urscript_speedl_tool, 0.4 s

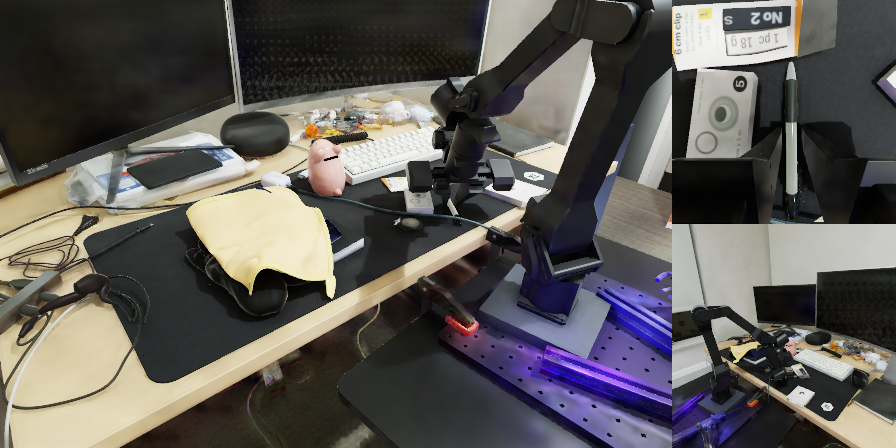R 218 413 753, -1 93 38, 100 0 2, 18. Camera 427, -1 52 85, 100 1 0

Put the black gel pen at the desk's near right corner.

speedl(in_tool([0.002, 0.000, -0.001, -0.01, 0.01, 0.01]), a=5)
rq_move(255)
